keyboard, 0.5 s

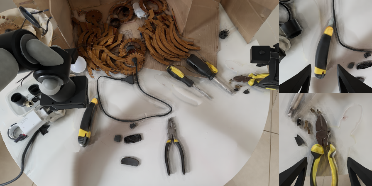R 362 561 299, -25 96 12, 14 -9 99, 60. L -162 508 186, 12 99 0, 99 -12 3, 39. Camera 603, -1 92 39, 100 1 0

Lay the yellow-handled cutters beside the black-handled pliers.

R> f14 w1 z2
